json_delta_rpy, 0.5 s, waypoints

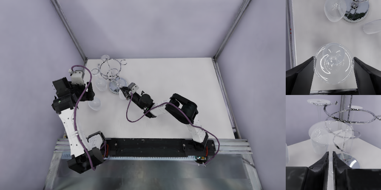R 320 180 194, 60 75 27, 77 -63 6, 7. L 239 361 263, 76 -5 -64, -5 -100 1, 70. Camera -168 16 962, 49 3 -87, 1 -100 -3

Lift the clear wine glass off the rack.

{"right": {"position": {"x": 0.4, "y": 0.7, "z": 2.1}, "rotation": {"roll": 0.3, "pitch": -0.3, "yaw": -0.1}, "grip": 0.00}, "left": {"position": {"x": 4.4, "y": 0.5, "z": 4.8}, "rotation": {"roll": 0.4, "pitch": -1.5, "yaw": -0.5}, "grip": 0.62}}
